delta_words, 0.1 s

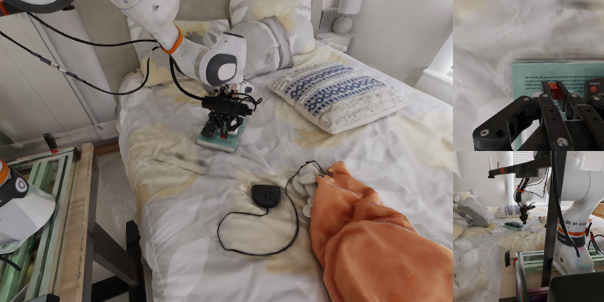R -11 529 619, -9 99 -12, -96 -5 29, 15. Camera 590, 0 71 71, 100 1 0

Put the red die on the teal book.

R right 9 down 11 away 8 tipaway 1 ccw 1 close 15
